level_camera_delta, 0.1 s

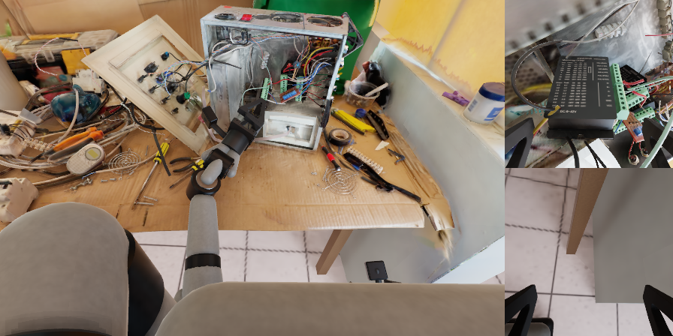R 332 729 236, 15 67 73, 98 -22 -1, 89. L 15 376 552, 50 -27 83, 24 -87 -43, 89. Base. Camera 479, 1 73 68, 100 -1 0

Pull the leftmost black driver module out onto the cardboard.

R500500500 L503496508500500500500 B500500500
